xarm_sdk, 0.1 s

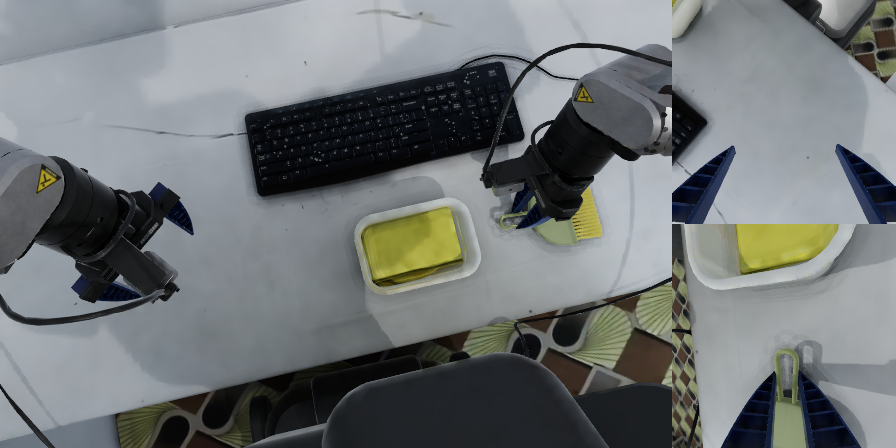R 267 -303 21, -35 27 -90, 93 0 -36, 20. L 309 234 155, -26 -22 -94, -64 77 0, 101. Camera 184 20 924, 15 -4 -99, -22 -97 0
right.set_servo_cartesian([266.9, -303.0, 21.4, -158.1, -14.6, 84.4])
right.set_gripper_position(168)
left.set_servo_cartesian([308.9, 233.6, 154.9, -180.0, -19.8, -140.2])
left.set_gripper_position(844)

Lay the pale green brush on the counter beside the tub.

right.set_servo_cartesian([267.9, -302.7, 20.0, -158.5, -14.6, 84.3])
right.set_gripper_position(265)
left.set_servo_cartesian([308.9, 233.5, 154.9, -179.9, -19.8, -140.2])
left.set_gripper_position(846)
